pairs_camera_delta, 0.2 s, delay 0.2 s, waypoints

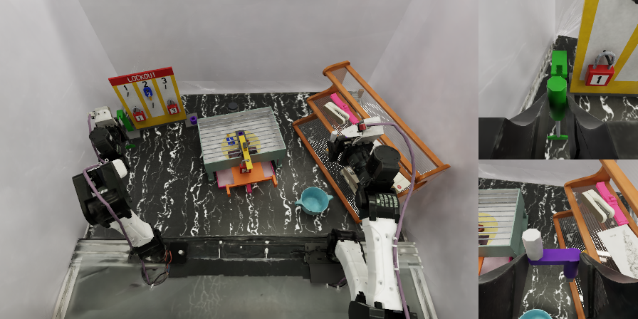R 304 -57 797, -17 -75 64, 98 -15 8, 57. L -472 -131 1013, -28 -76 59, 96 -26 11, 18. Camera 962, -2 -51 -86

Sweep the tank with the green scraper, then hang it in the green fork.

R: position x=+0 y=+1 z=+0 rotation rx=+0.4 ry=+0.0 rz=+0.1 grip=-41 | L: position x=-3 y=-24 z=-21 rotation rx=+4.7 ry=-1.8 rz=+1.4 grip=-18
